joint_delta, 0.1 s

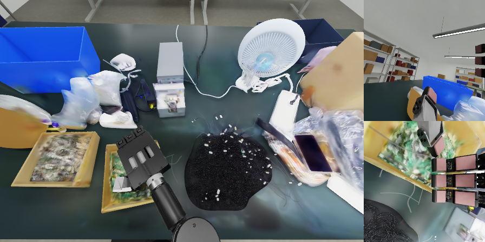R joints 116 -102 -144 -61 -65 18 74, 390 66 60, 0 86 -51, 92 -20 -34, 10, tips -19 94 158, -31 98 128, -35 119 107, -36 141 85. L joints 81 37 158 106 112 -53 128, 353 487 260, 80 2 -60, -60 2 -80, 122, tips -34 -91 164, 69 -223 214, 66 -250 189, 61 -267 155. Camera 278 -90 586, 49 -2 -87, 0 -100 2

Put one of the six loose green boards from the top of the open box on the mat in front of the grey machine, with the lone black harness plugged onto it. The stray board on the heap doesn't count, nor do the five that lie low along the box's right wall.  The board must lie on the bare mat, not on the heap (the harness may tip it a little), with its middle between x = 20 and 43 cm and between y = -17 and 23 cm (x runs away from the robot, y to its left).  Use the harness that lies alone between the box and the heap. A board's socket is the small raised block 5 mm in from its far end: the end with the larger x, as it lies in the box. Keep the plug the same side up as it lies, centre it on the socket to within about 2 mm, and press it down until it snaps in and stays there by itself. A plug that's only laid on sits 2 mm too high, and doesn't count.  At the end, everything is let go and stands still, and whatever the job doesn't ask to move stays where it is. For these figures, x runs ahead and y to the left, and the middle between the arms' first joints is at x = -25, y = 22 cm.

R494503516485534492454499t500500500i500500500m500500500r500501501 Li499500500m500500500r500500500
